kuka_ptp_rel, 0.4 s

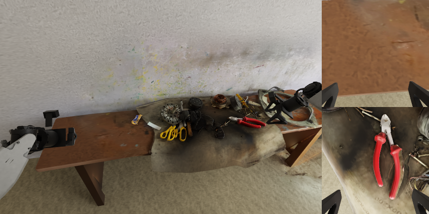R joints -63 -54 70 49 -22 -7 72, 719 -489 110, 19 46 -87, 93 -37 1, 89. L joints -7 57 4 -112 88 53 -39, 556 463 154, 62 5 -78, 10 -100 1, 89. Torso joints -625. Base. Camera 154 61 693, 74 0 -67, 0 -100 0

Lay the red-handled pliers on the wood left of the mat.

L: GRIP(89.2)
SET_base({forward 19.9, left -2.7, turn_left 0.18})
